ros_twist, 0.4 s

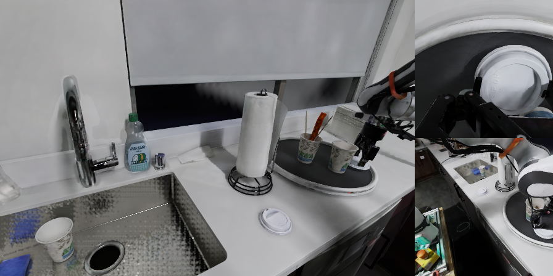R 573 -328 55, 6 6 -100, -76 64 -1, 75. Camera 143 553 461, 83 -36 -42, -37 -93 5

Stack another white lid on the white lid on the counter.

twist: {linear: {x: 0.002, y: 0.000, z: 0.014}, angular: {x: -0.01, y: 0.00, z: 0.01}}
gripper: {position: 0.065}
